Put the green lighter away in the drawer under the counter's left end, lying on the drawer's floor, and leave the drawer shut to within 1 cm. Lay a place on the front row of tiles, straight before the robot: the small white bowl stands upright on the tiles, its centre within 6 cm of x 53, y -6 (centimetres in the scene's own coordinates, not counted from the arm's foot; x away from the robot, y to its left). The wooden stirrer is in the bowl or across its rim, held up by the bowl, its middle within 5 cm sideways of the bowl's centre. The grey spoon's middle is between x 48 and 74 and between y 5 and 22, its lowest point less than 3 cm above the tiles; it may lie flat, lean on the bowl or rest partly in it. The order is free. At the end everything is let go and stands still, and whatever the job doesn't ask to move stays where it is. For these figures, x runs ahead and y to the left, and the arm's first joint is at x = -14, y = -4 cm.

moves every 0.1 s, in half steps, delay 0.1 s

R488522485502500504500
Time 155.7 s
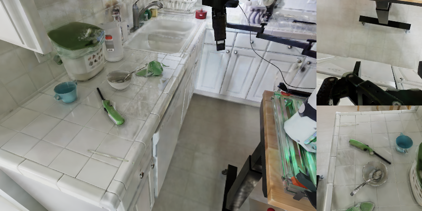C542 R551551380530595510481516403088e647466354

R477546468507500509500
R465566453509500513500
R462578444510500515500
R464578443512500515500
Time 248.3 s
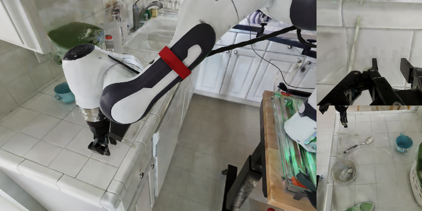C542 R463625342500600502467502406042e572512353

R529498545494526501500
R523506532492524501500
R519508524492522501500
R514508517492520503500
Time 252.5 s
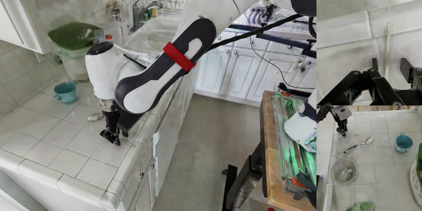C542 R470631353501600500448500415042e574508357

R492522499
R492518499
R500500500500500500500
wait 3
R500500500500500500488
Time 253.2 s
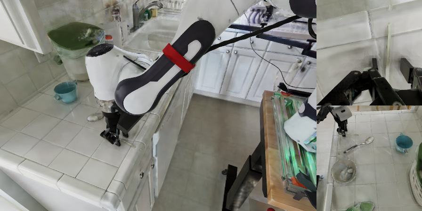C542 R469631353501600500448501415042e573508357

R500502500500500500488
R500502500500500500478
R502504502500500500489
R502504502500500500482
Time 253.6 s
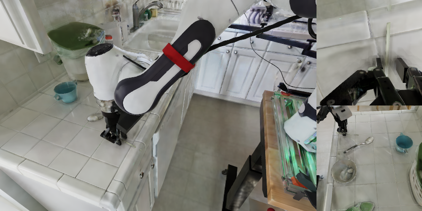C542 R469631353501600500448500414025e573508357

R502506504500500500491
R502506504500500500487
R502508504500500500494
R502508502500500500494
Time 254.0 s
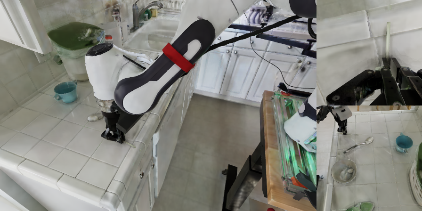C542 R469631353501600500448500415008e573508357

R504508502
R504508502
R504508502
R504510502500500500490
R504510502
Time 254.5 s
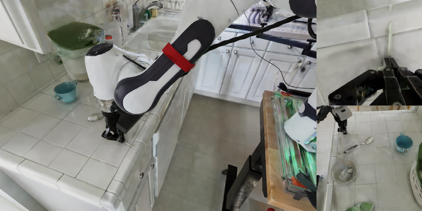C542 R469631353501600499448500415005e573508357

R502510502
R504510502
R504510502
R504510502
R504510502
R504510502
R504510502
R504510502
R504510502
R504510502
R504492504
R505474506
R510432521
R514388537
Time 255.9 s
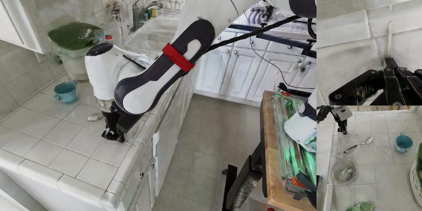C542 R469631353501600499448500415004e574508358

R525364570
R537354593
R546384600
R554420597
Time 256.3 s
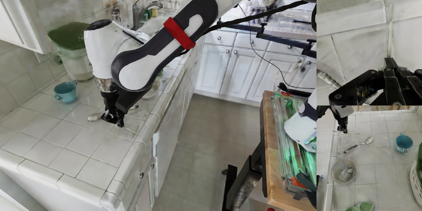C542 R469618364501600500448500414004e577502361

R555448589
R546466558
R542470554
R538466558
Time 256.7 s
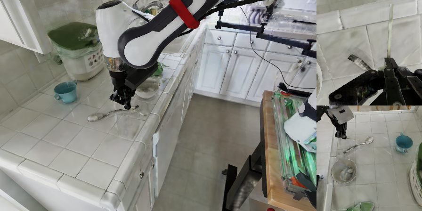C542 R475613379502600499448501414004e582496367

R537460571
R532460559
R532458563
R535458565
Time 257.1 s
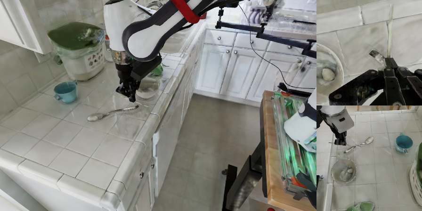C542 R478612389503600499448501414004e583495370

R537458573
R532460557
R532460561
R532460563
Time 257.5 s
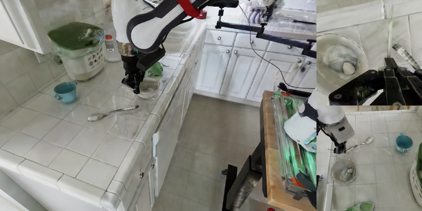C542 R482611401503600499448501414004e585494374

R535460573
R532462555
R532472555
R531480547
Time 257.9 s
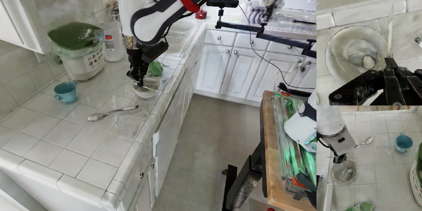C542 R485610412502600499448501414004e586493378

R528484541
R522494534
R515500527
R508504517
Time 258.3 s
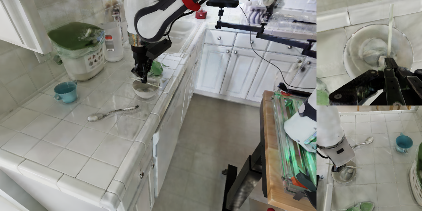C542 R489611420503600499448501414004e587493380

R503506514
R501504512
R499500508
R499498506
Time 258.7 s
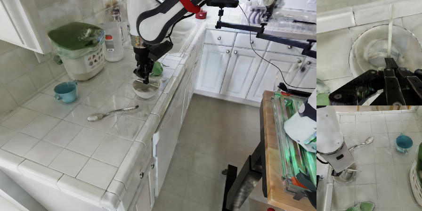C542 R490614422503600499449501414004e587494381

R496498502
R496500500
R496502500
R496496500
